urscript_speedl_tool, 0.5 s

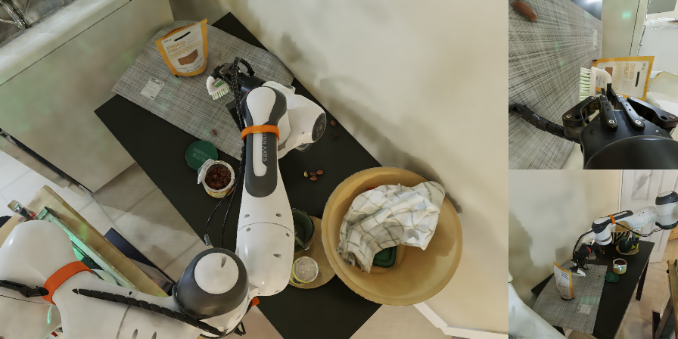R -93 1015 596, -70 36 61, -28 -93 23, 15. Camera 1104, 0 95 30, 100 0 0

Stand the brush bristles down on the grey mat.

speedl(in_tool([0.000, -0.009, 0.004, 0.00, 0.00, 0.01]), a=5)
rq_move(255)
